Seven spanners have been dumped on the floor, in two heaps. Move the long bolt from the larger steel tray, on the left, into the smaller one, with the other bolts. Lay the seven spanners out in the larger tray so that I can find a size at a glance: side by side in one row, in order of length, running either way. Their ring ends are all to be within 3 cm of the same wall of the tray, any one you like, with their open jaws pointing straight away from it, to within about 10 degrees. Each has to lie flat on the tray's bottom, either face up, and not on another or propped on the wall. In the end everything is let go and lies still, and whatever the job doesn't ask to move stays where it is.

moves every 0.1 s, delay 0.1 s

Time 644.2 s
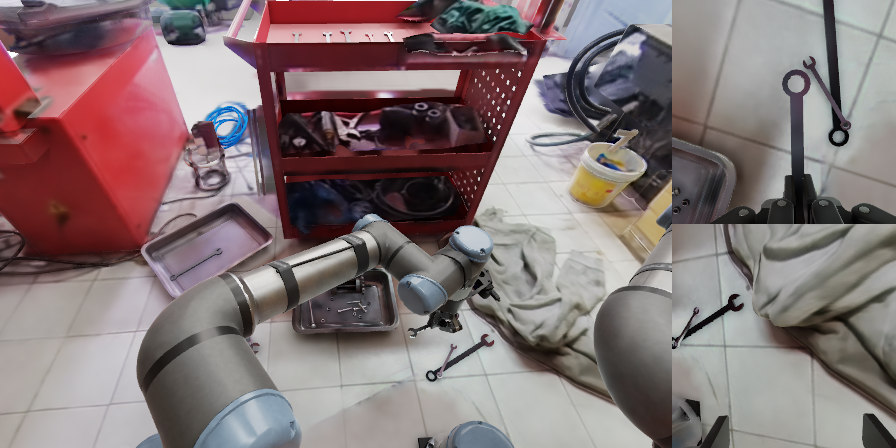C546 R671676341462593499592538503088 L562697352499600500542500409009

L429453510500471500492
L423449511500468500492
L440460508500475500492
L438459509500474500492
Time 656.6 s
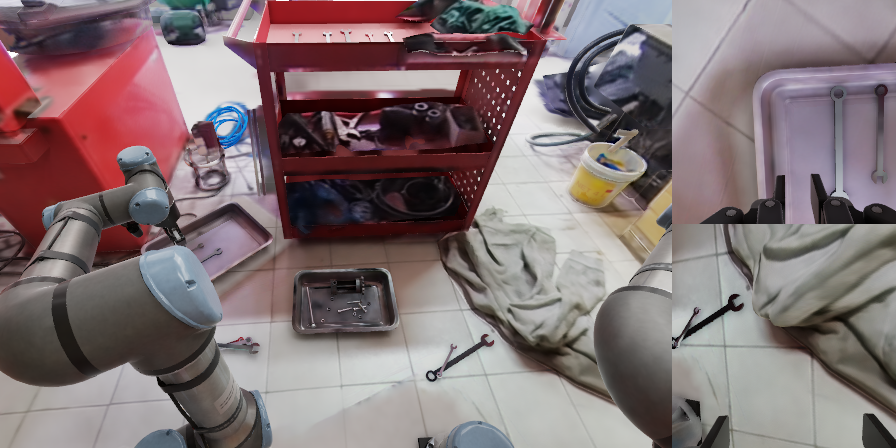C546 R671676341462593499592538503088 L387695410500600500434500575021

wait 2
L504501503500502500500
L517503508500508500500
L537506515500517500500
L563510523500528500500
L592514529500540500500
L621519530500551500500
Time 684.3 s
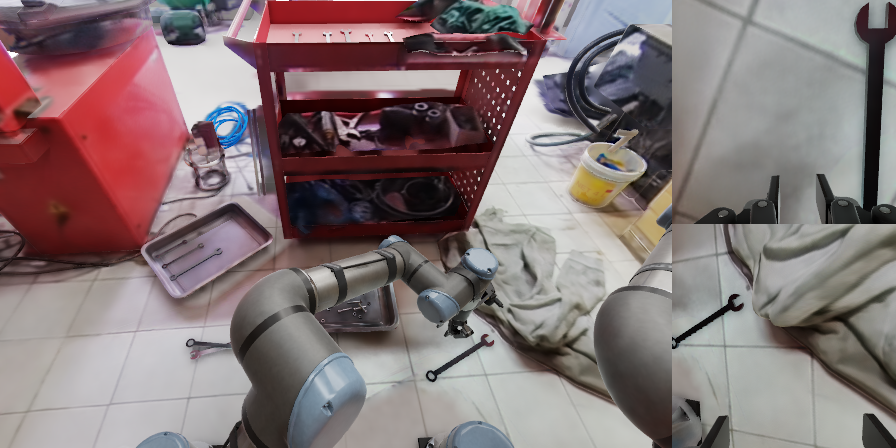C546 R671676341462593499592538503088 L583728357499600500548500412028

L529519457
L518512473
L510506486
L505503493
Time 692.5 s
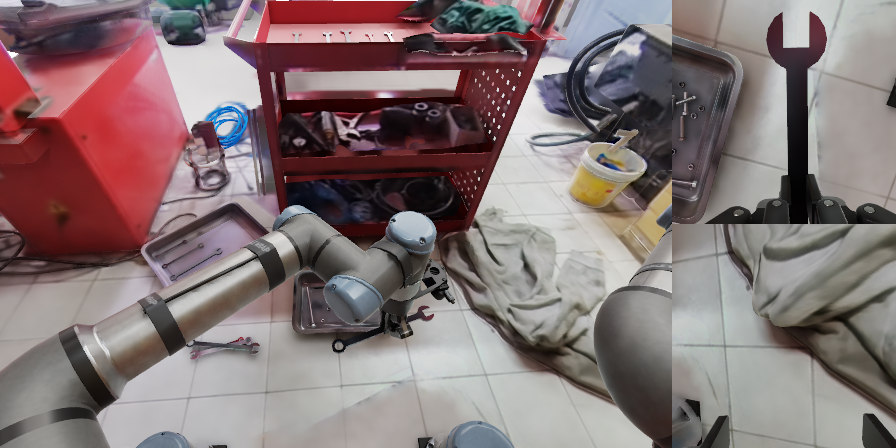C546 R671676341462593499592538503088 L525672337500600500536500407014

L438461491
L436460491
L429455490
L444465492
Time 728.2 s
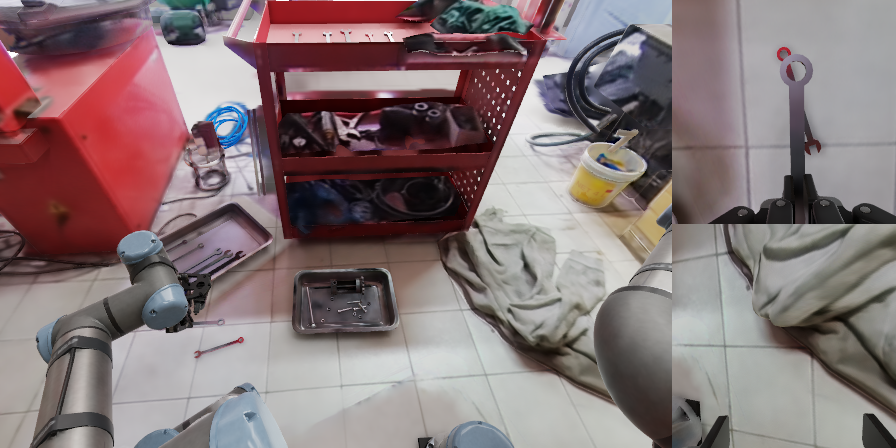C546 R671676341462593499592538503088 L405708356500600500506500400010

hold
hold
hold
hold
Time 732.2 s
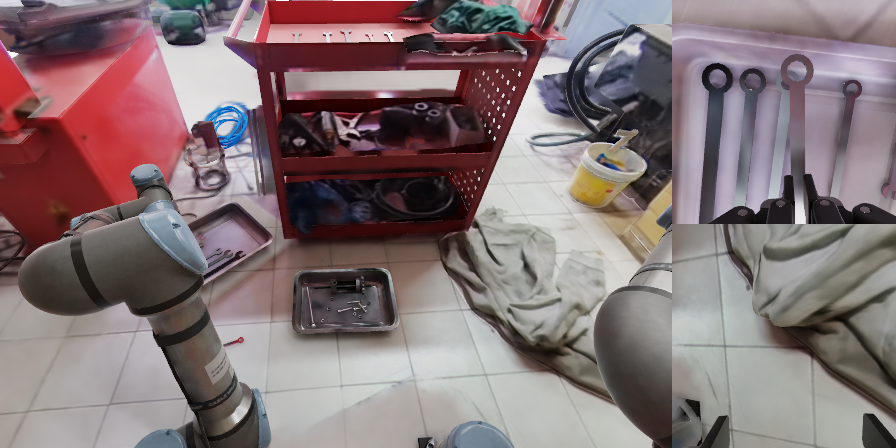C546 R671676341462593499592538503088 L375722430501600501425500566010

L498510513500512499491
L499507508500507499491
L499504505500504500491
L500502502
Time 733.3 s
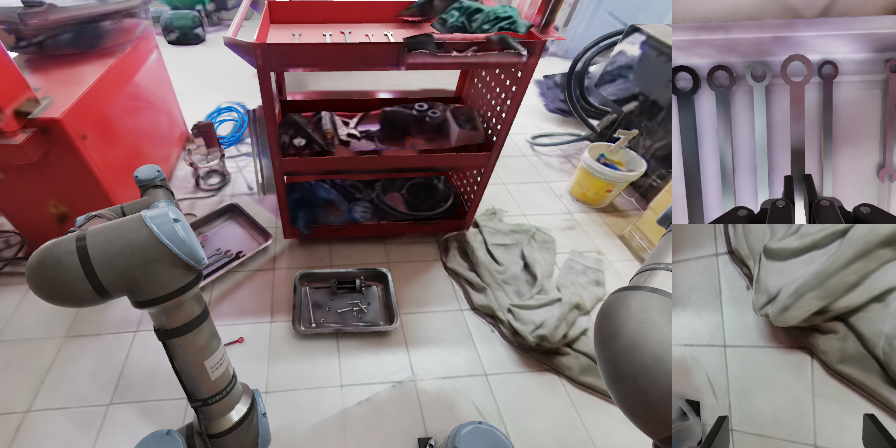C546 R671676341462593499592538503088 L374725434501600501432500574010

L500516499
L500518499
L500519499
L500516499
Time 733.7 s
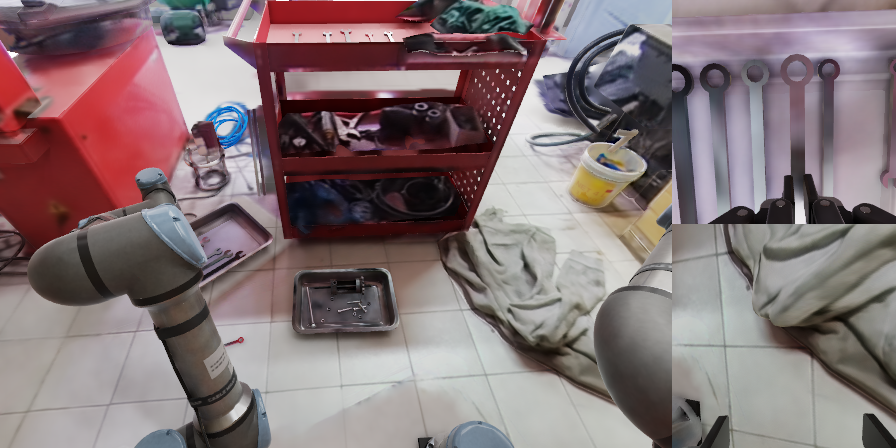C546 R671676341462593499592538503088 L374729434501600501432500574010

L500514499
L500514498
L501516498
L501517498
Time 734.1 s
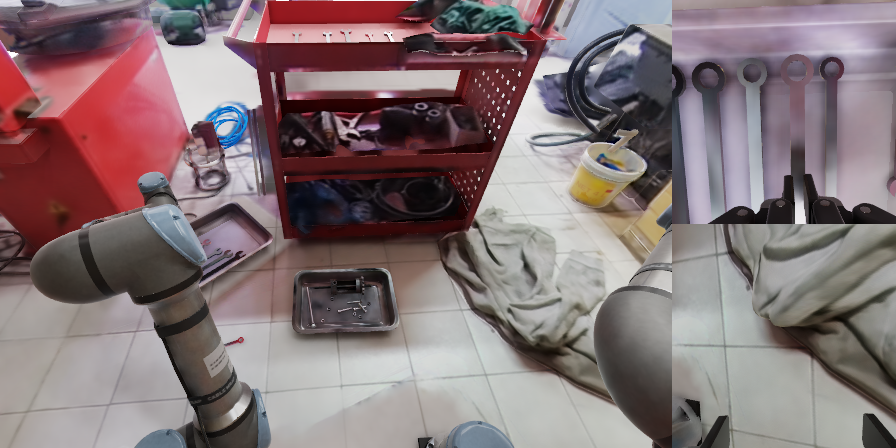C546 R671676341462593499592538503088 L374732434501600501433500574010

L501517498
L500515499
L500513499
L500511499
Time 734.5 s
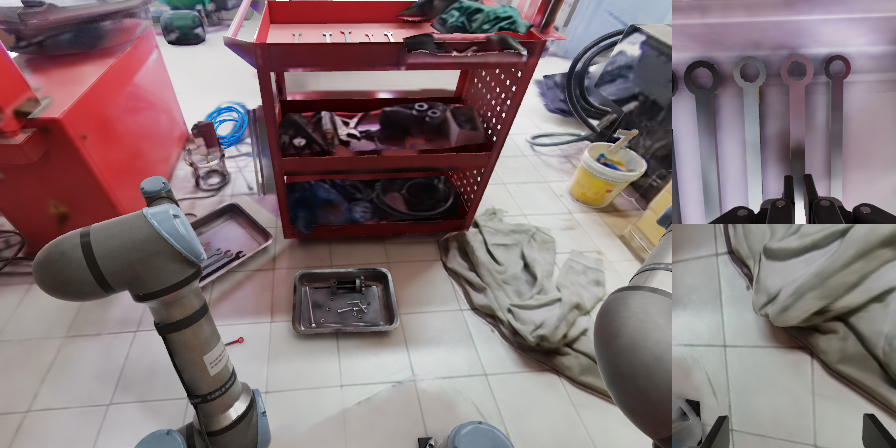C546 R671676341462593499592538503088 L374736434501600501433500574010

L500510499
L500508498
L501507498
L501505498
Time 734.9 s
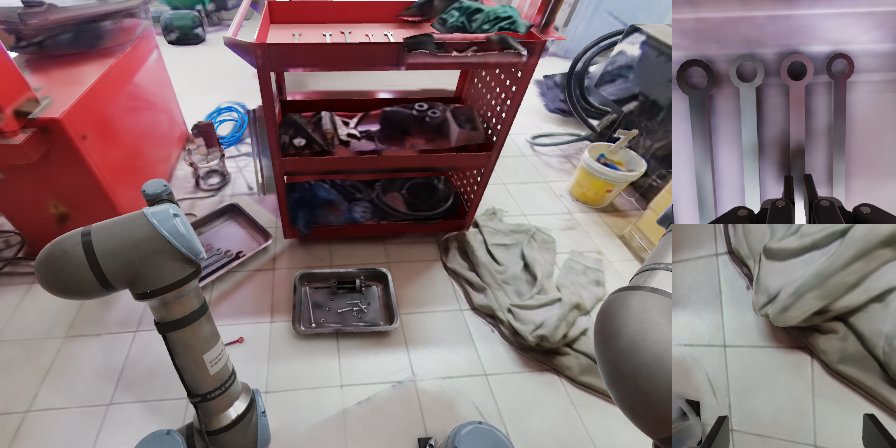C546 R671676341462593499592538503088 L374738434501600501433500574010

L501504498
L500503499
L500502499
L500501499499499500514
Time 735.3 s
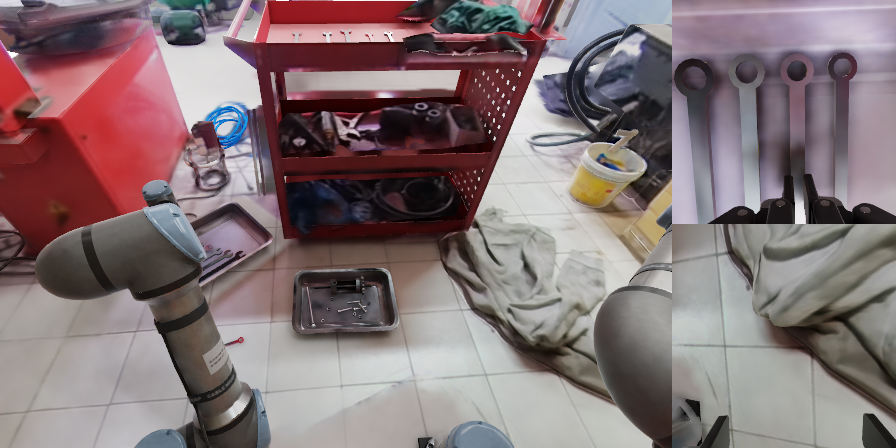C546 R671676341462593499592538503088 L374739434501600501433500574010

L500501499499499500506
L500501499499499500506
L500500499500499500506
hold
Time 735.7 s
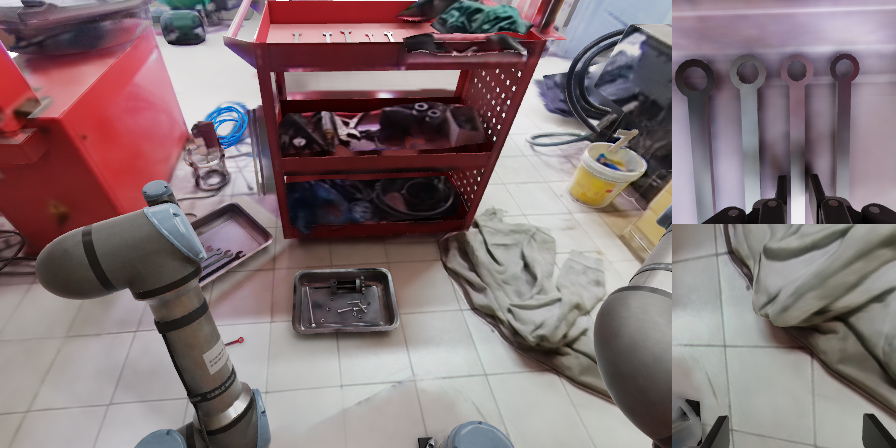C546 R671676341462593499592538503088 L374739434501600500432500573017

hold
hold
hold
hold
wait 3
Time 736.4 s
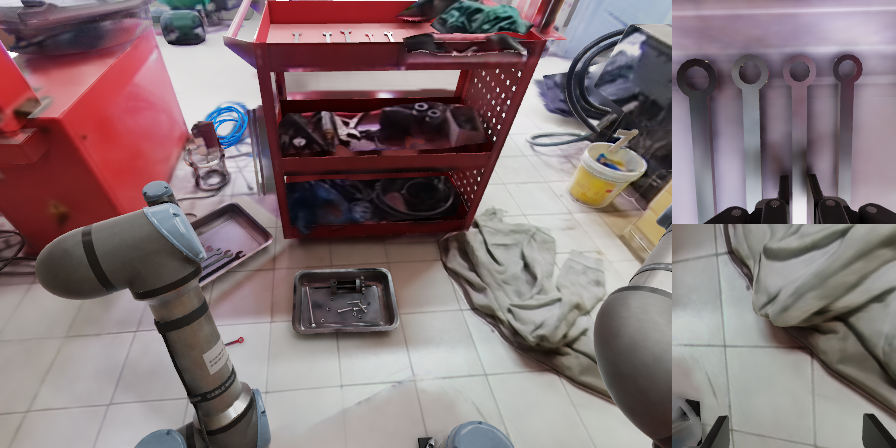C546 R671676341462593499592538503088 L374739433501600501432500573016

L500497501
L500495501
L500487500
L500480500
L500465501
L500452501
L505439491499505500507
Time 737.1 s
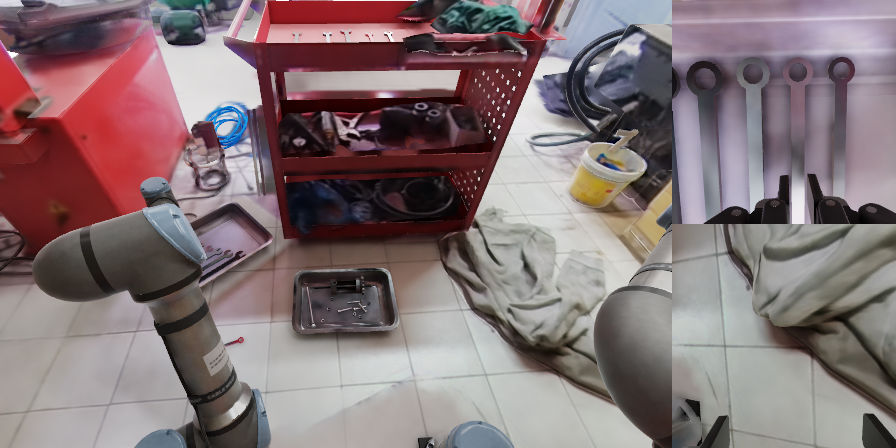C546 R671676341462593499592538503088 L374734433501600501432500573016

L510430482499509501506
L510444482499508501507
L508461486499507501506
L505478491499504501500
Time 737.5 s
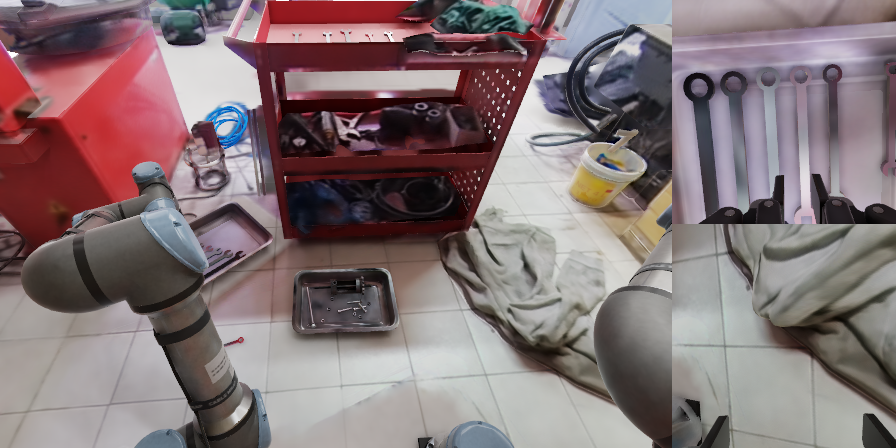C546 R671676341462593499592538503088 L376718430500600501436500577022

L503490495
L502496498
L501498499
hold
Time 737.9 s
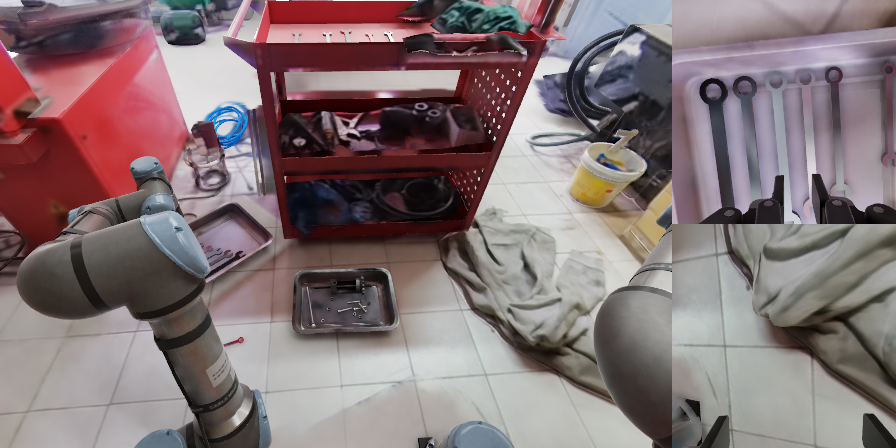C546 R671676341462593499592538503088 L377715429500600500437500578022

hold
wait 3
L502501497
L508501487500502499500
L517501472500504499500
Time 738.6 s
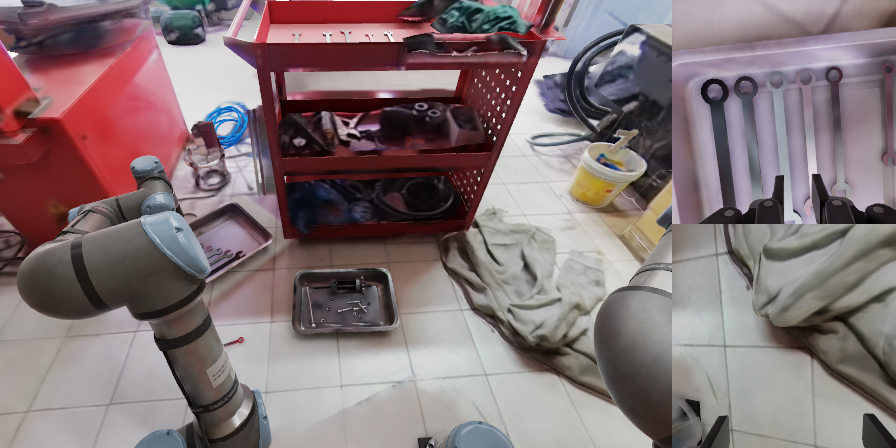C546 R671676341462593499592538503088 L377715429500600500438500578022

L529502453500506499500
L540503434500509500500
L549507416500511500500
L557512401500513500500
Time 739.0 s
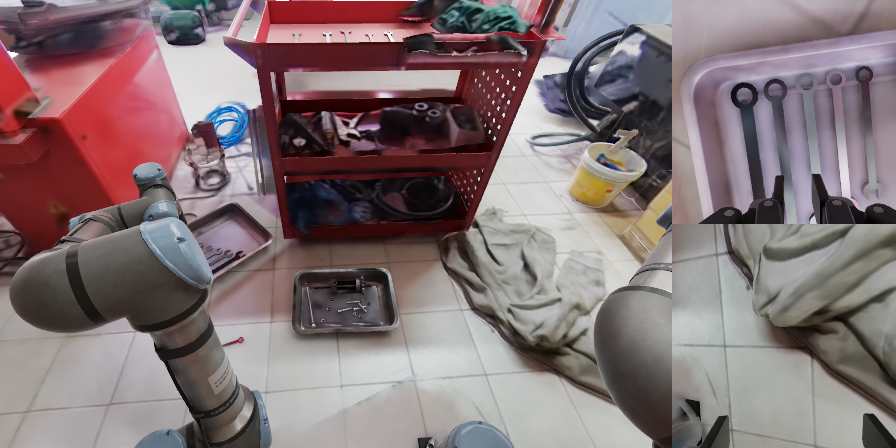C546 R671676341462593499592538503088 L385715417500600500442500582022

L562518389500514500500
L549516411500511500500
L550521406500511500500
L550526403500511500500
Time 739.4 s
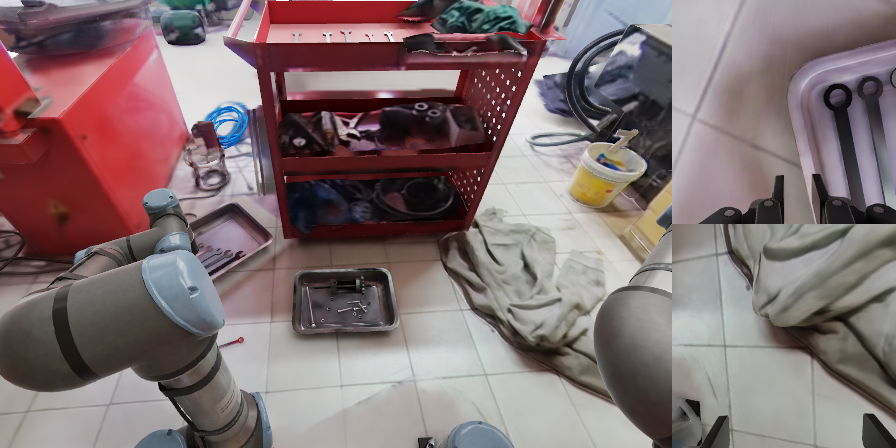C546 R671676341462593499592538503088 L397718396500600500450500587022

L553532396500512500500
L553536395500512500500
L549537402500512500500
L541534416500510500500
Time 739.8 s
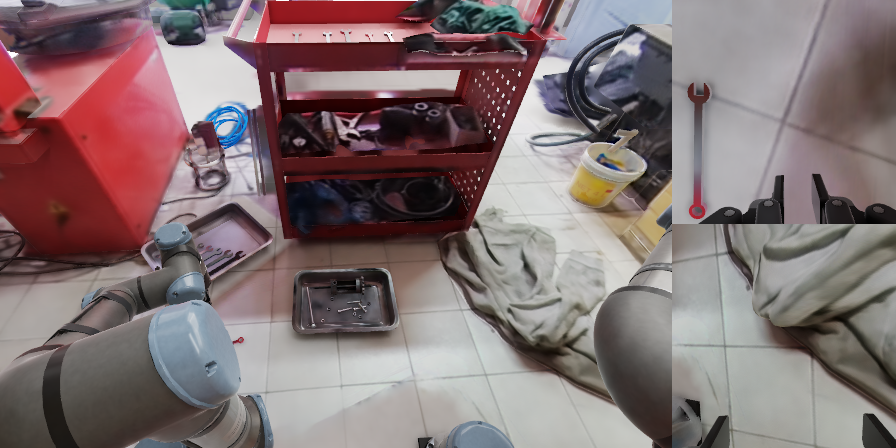C546 R671676341462593499592538503088 L412726370500600500460500592022

L530527437500508500500
L520519459500505500500
L511512476
L506507487
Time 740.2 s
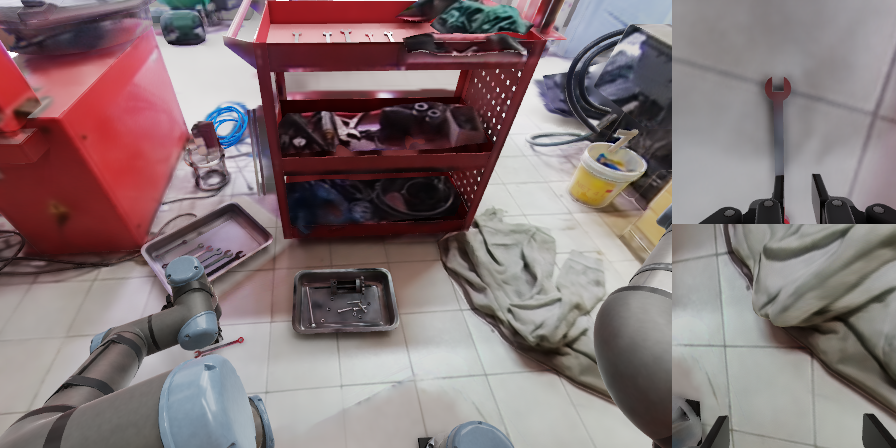C546 R671676341462593499592538503088 L420732357500600500465500594022

L503504493
L502502496
L501501498
hold
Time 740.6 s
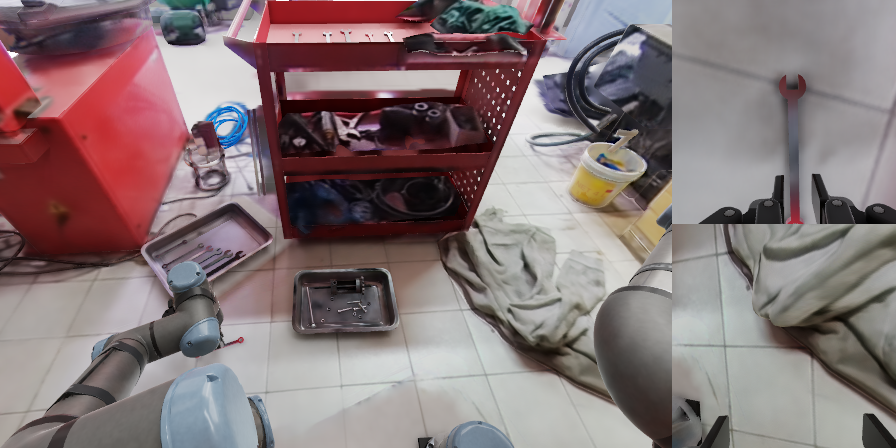C546 R671676341462593499592538503088 L420732355500600500466500594022

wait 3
L497502499
L495504499
L493506498
L492507498
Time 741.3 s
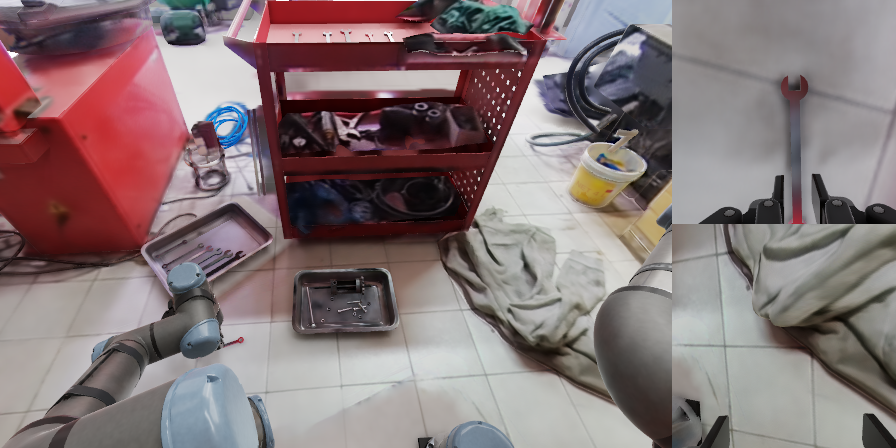C546 R671676341462593499592538503088 L420733355500600500466500594022

L494506498
L495507498
L496507499
L496507499
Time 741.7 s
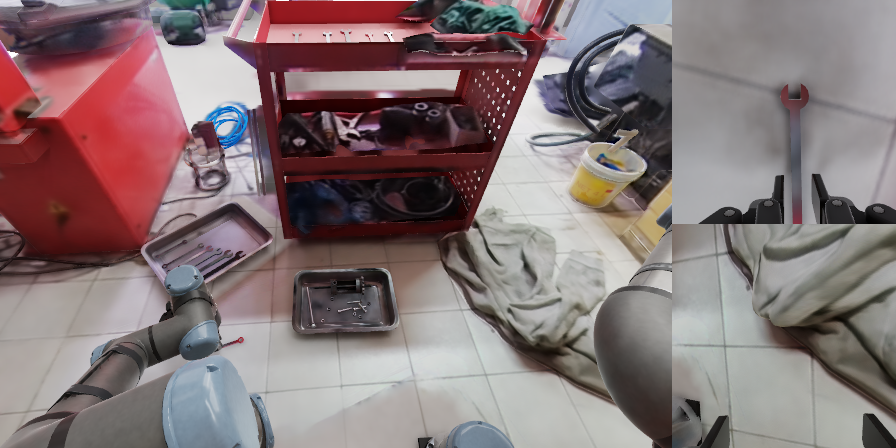C546 R671676341462593499592538503088 L418735354500600500466500594022

L496507499
L496506499
L497505499
L498505499
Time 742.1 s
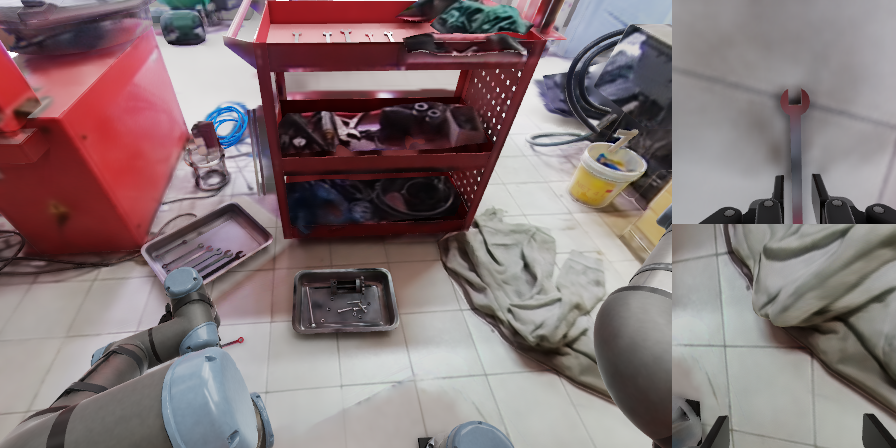C546 R671676341462593499592538503088 L418736354500600500466500594022

L499505500
L499504500
L500504500
L500504500
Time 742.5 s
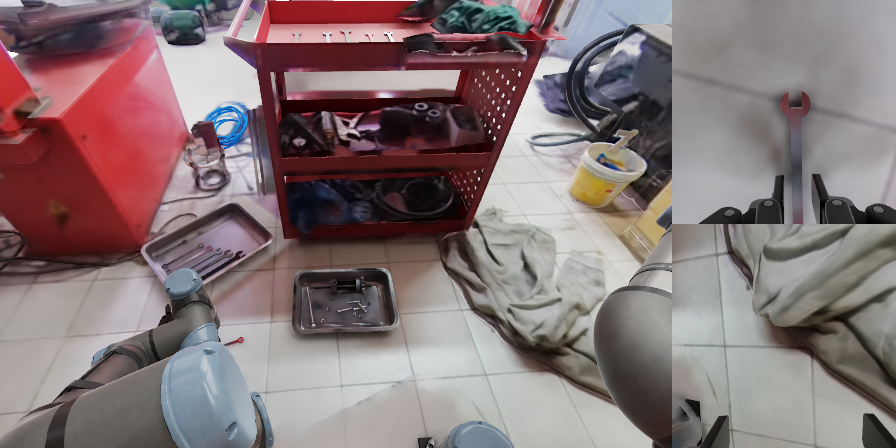C546 R671676341462593499592538503088 L417737354500600500466500594022

L500504500
L500504500
L500504500
L500504500
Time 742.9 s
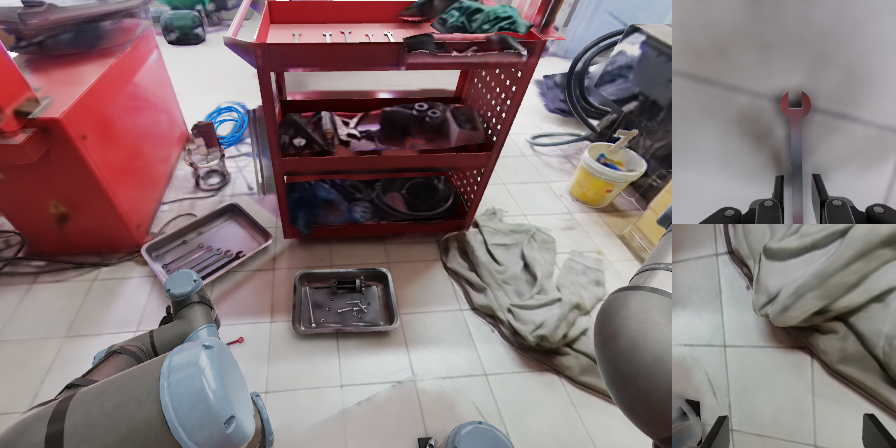C546 R671676341462593499592538503088 L417738354500600500466500594022

L500504500
L500504500
L500504500
L500504500
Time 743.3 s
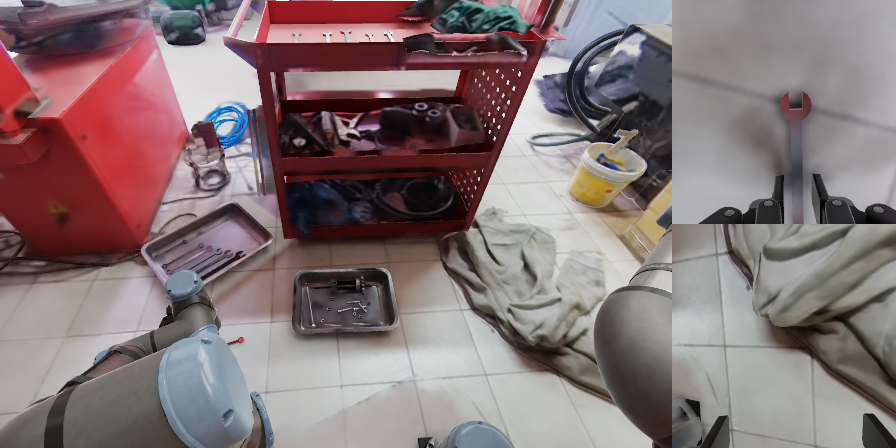C546 R671676341462593499592538503088 L417739354500600500466500594022

L500504500
L500503500
L500502500
hold
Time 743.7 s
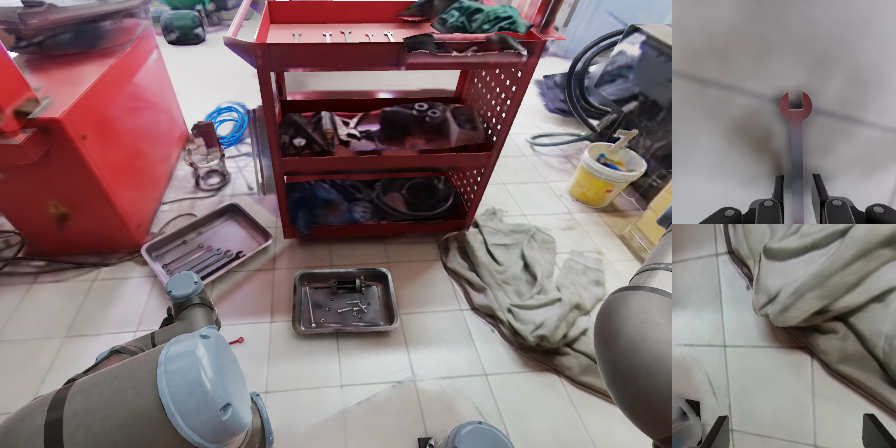C546 R671676341462593499592538503088 L417740354500600500466500594022

hold
hold
L500500500500500500478
L500500500500500500478
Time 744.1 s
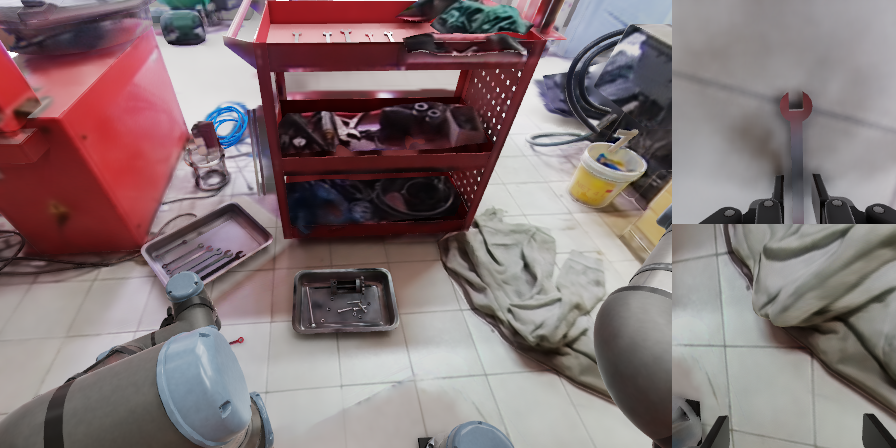C546 R671676341462593499592538503088 L417740354500600500466500594022

L500500500500500500478
hold
L500500500500500500493
L500500500500500500493
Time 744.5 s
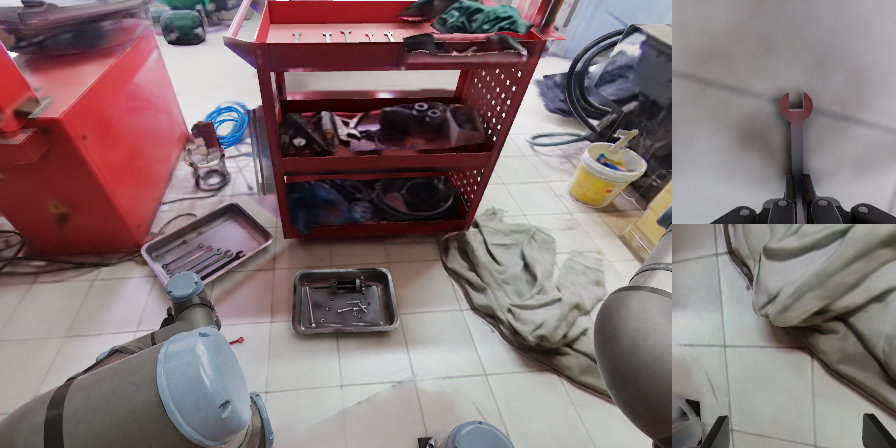C546 R671676341462593499592538503088 L417740354500600500466500594008

L500500500500500500493
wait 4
L500498500
L500495500
L500487500
L499479500
L499464501
L499451501
L503439511500496500493
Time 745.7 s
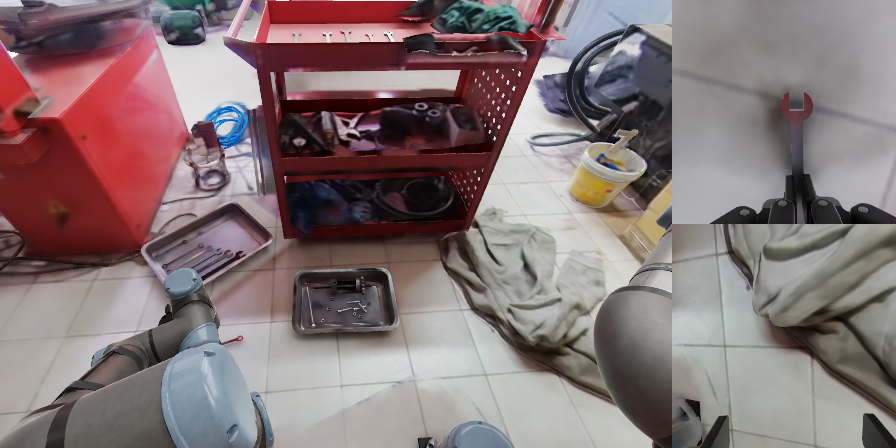C546 R671676341462593499592538503088 L417734354500600500466500594008

L506430520500491500493
L513428536500483500493
L518429549500477500493
L515446542500480500493
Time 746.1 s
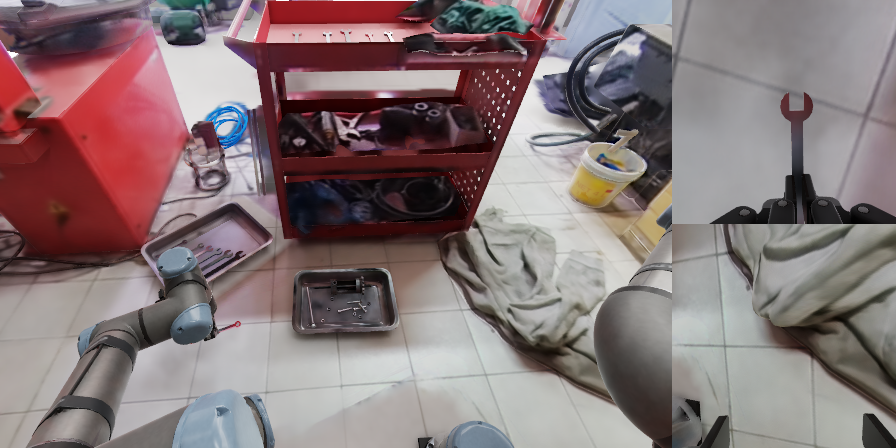C546 R671676341462593499592538503088 L419718360500600499458500591008

L512464531500485500493
L507480518500491500493
L504490509500496500493
L502495504
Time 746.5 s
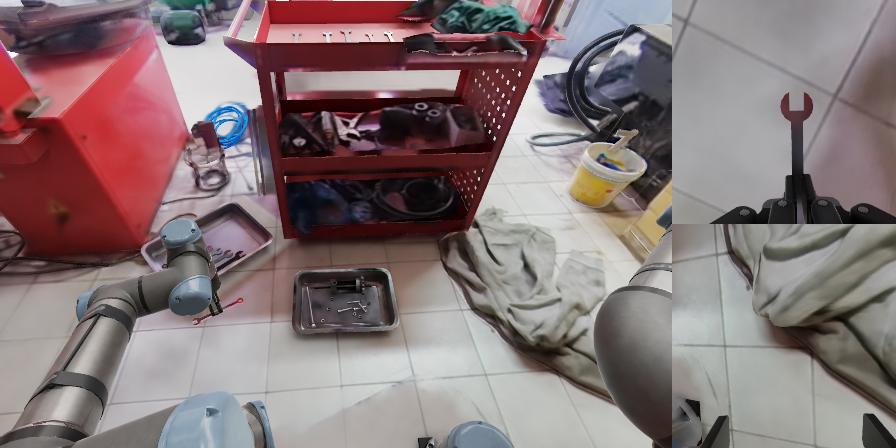C546 R671676341462593499592538503088 L421710367500600499447501585008

L501497502
hold
hold
hold
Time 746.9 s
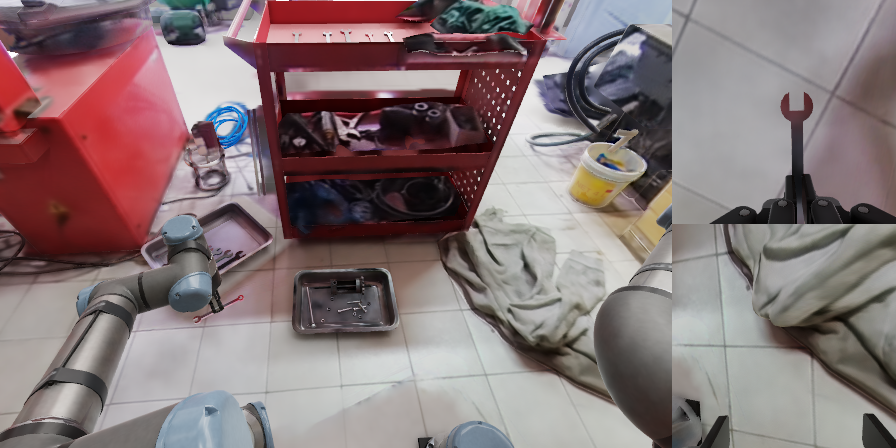C546 R671676341462593499592538503088 L422709367500600499446501584008

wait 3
L499500501500498500493
L498500503500495500493
L496499506500492500493
L495498510500489500493
L493497514501486500493
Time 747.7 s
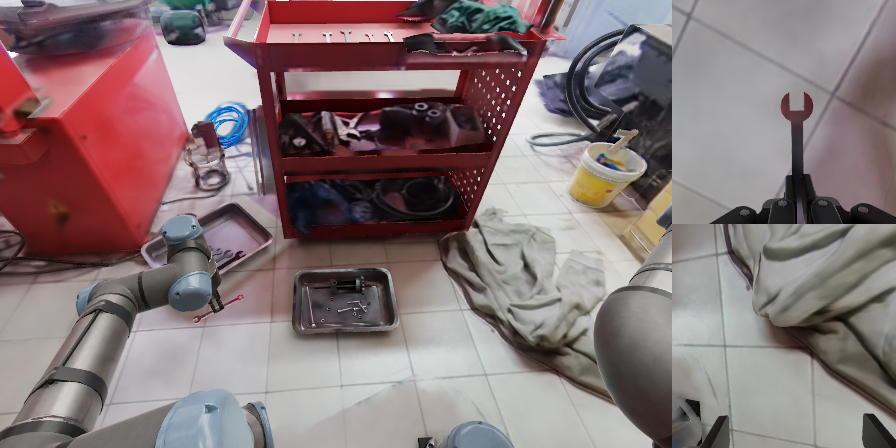C546 R671676341462593499592538503088 L421709368500600499443501582008

L491496517501483500493
L490495519501479500493
L488495522500476500493
L487495524500473500493
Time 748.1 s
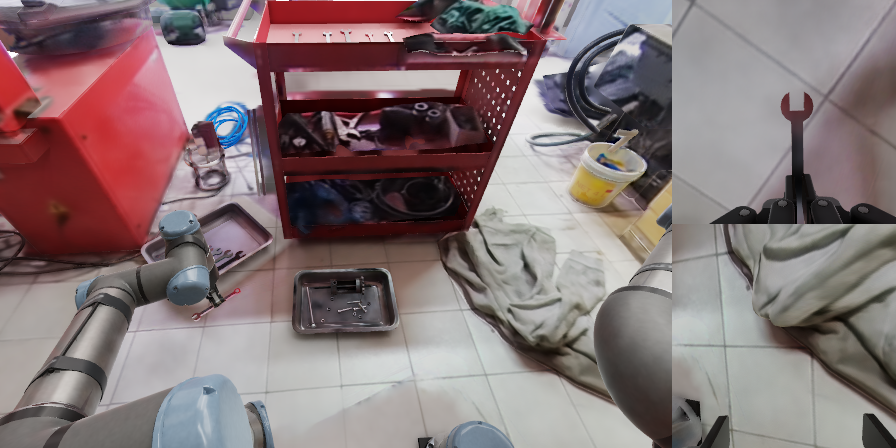C546 R671676341462593499592538503088 L419708371500600500433500575008

L485495527500471500493
L484495529500468500493
L483495531500466500493
L481495533500464500493
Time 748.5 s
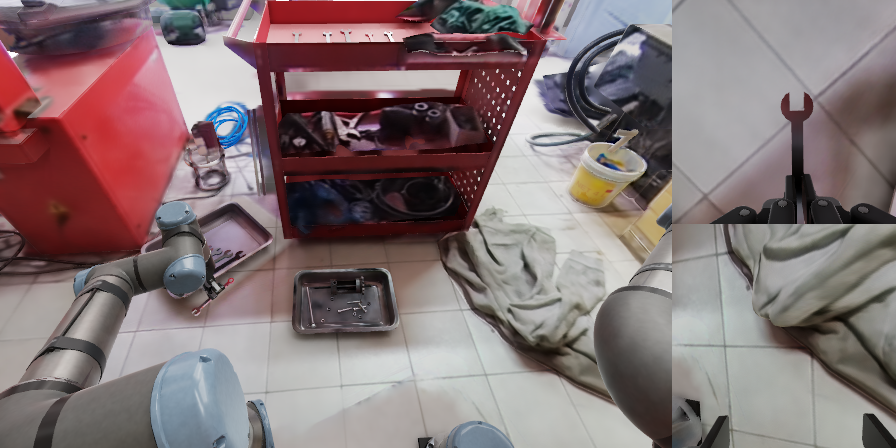C546 R671676341462593499592538503088 L415707378500600500416500554008

L480496535500462500493
L478496537500460500493
L477497538500458500493
L476498539500456500493
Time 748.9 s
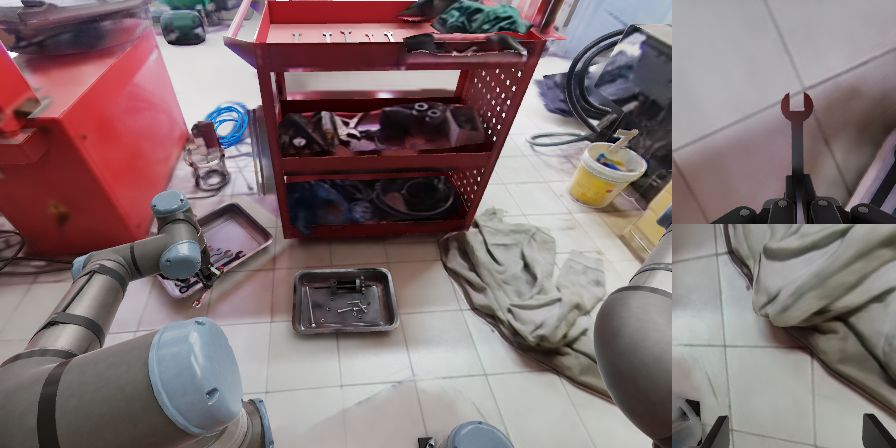C546 R671676341462593499592538503088 L410706386500600500403500525008

L475499540500455500493
L474501541500454500493
L472502542500453500493
L471503542500452500493
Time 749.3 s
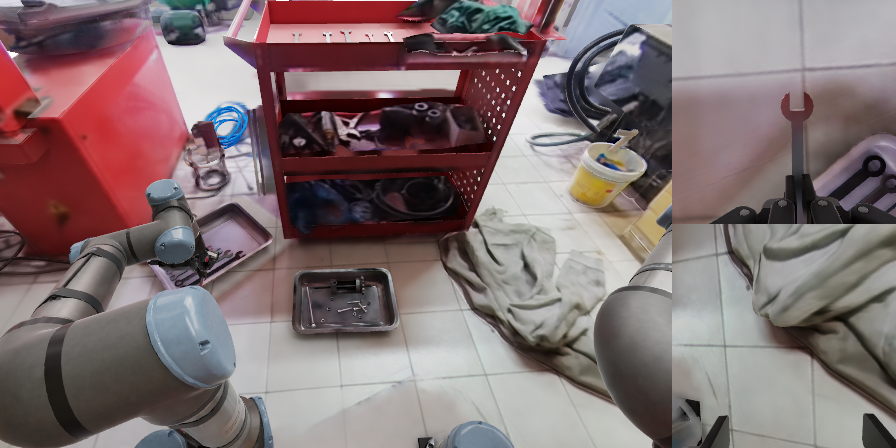C546 R671676341462593499592538503088 L404706394501600500400500492008

L471504542500451499493
L470506542500451499493
L470507542500451499493
L469508542500451500493
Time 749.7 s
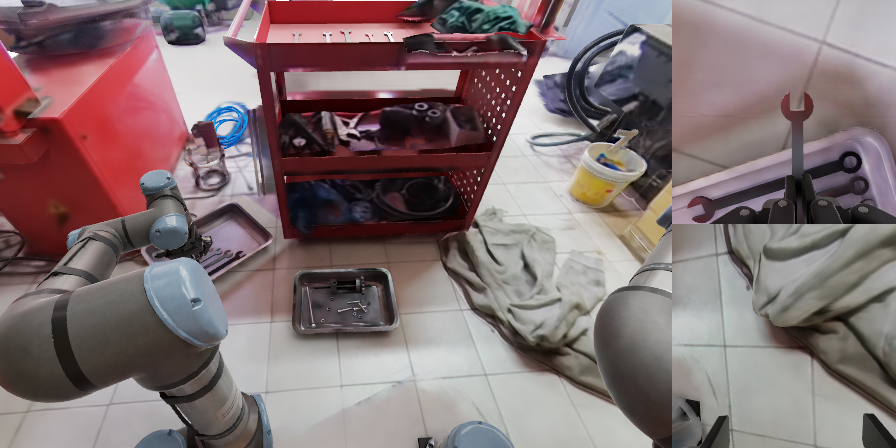C546 R671676341462593499592538503088 L396707405501600500414501449008

L468509542500451500493
L468510541500451500493
L468512540500451500493
L468513539500452500493
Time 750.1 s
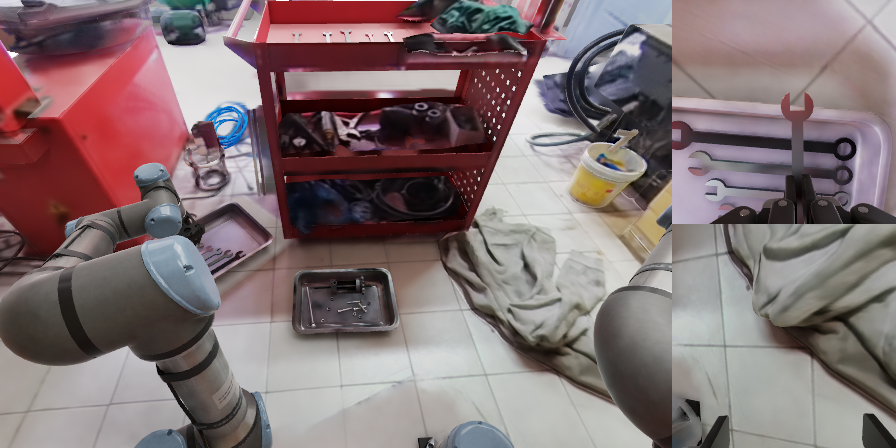C546 R671676341462593499592538503088 L388709415501600500442501419008

L468514538500452500493
L468515537500453499493
L469515535500454499493
L470516534500456499493
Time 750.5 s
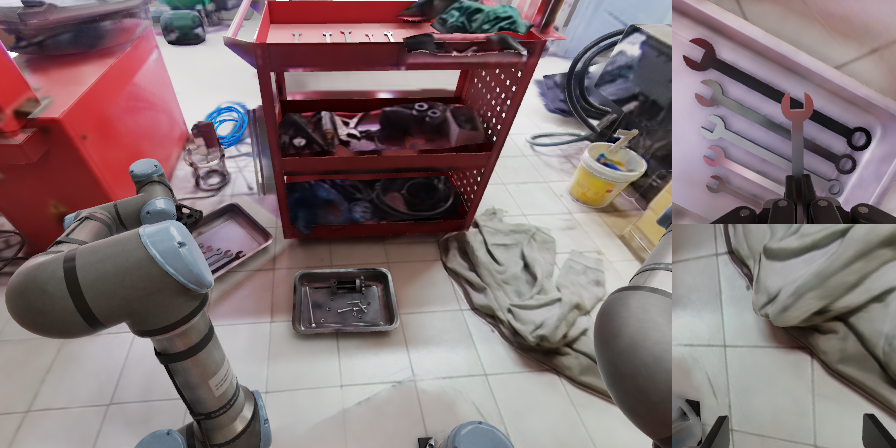C546 R671676341462593499592538503088 L381712423501600501478501403008

L471516532500457499493
L471517531500459500493
L472517529500460500493
L473517527499462500493
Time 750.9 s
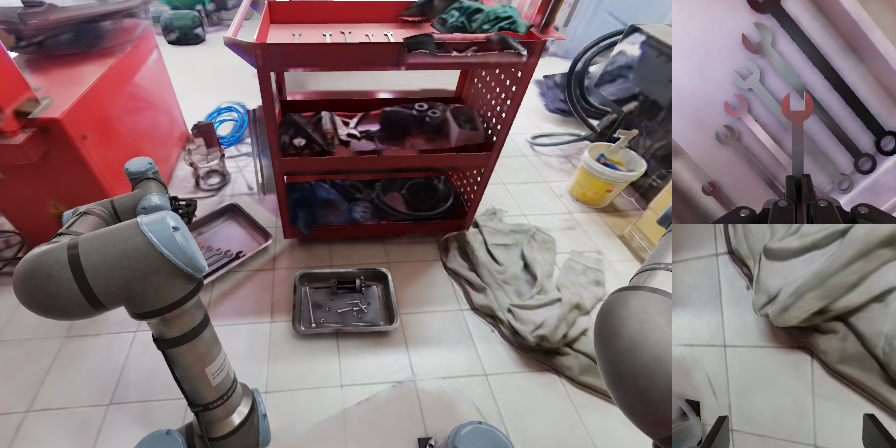C546 R671676341462593499592538503088 L373716431502600501513501401008

L475517525499464500493
L476516523499467499493
L478515520500469499493
L480514518500472499493
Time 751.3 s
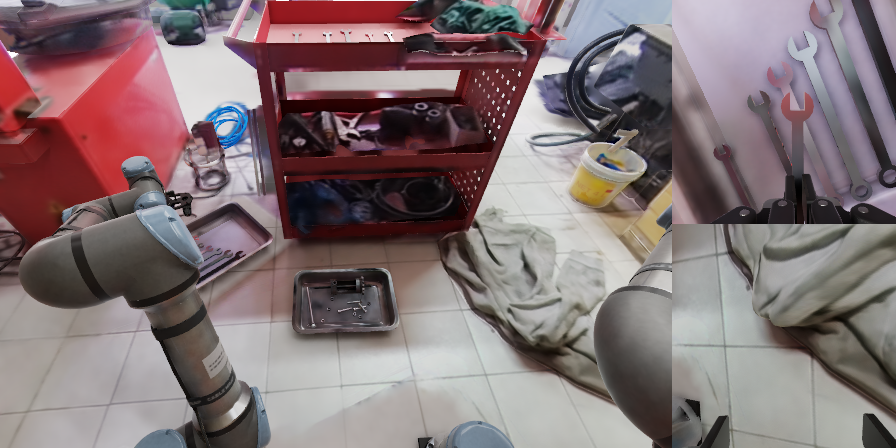C546 R671676341462593499592538503088 L368719436501600501538500408008

L482513516500474499493
L484512515500477500493
L486511513500480500493
L488509511500484500493
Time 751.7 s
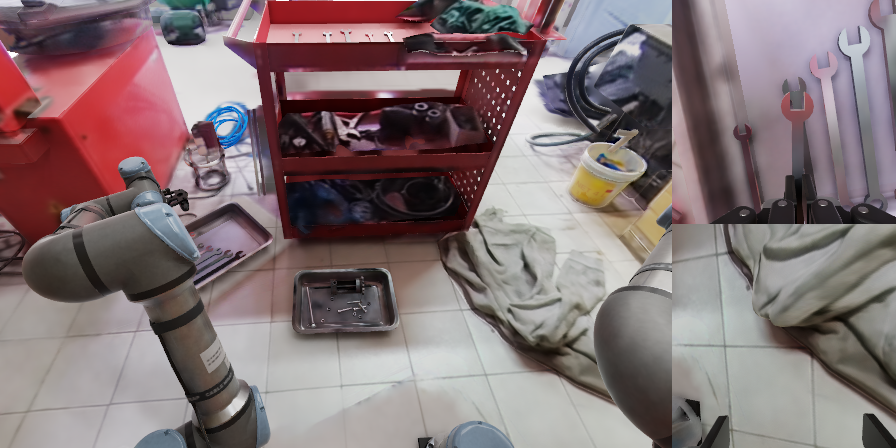C546 R671676341462593499592538503088 L363723440502600501559500419008

L490508509500487500493
L493506506500491500493
L495504504500494500493
L497502503500497500493
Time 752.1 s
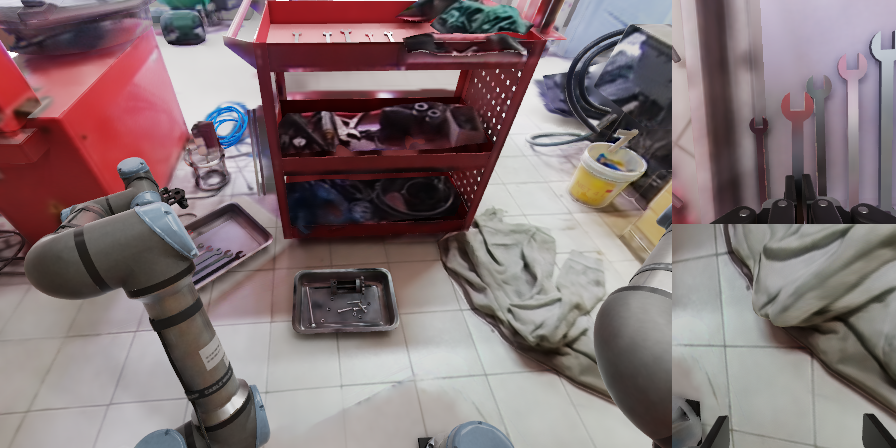C546 R671676341462593499592538503088 L361724441502600502567500426008

L498501502
hold
hold
hold
